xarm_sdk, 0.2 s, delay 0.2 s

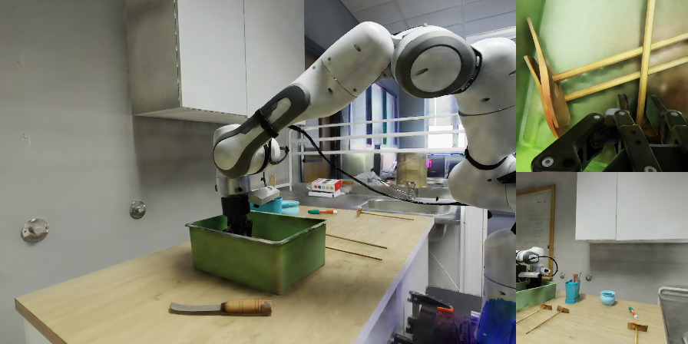R 577 187 18, -6 -2 -100, -22 97 -1, 25. Camera 75 786 292, 59 -81 -6, -81 -59 -4
arm.set_servo_cartesian([577.2, 186.6, 18.0, -179.5, -3.8, -167.0])
arm.set_gripper_position(245)

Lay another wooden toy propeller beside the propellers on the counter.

arm.set_servo_cartesian([575.6, 188.1, 21.2, -180.0, -3.8, -166.9])
arm.set_gripper_position(239)
